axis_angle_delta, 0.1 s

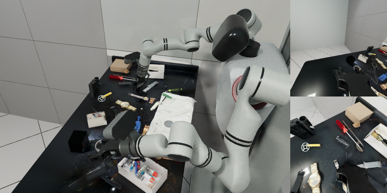R 486 -279 18, 24 -17 -96, -56 -83 0, 6. L 432 332 216, 80 -21 -56, -26 -97 0, 63. Camera 154 758 804, 21 -76 -61, -97 -26 -1

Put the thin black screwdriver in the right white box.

right position: 0.0 -0.1 4.9; rotation: 0.62 -0.42 -0.66 0.3; gripper: 0.0
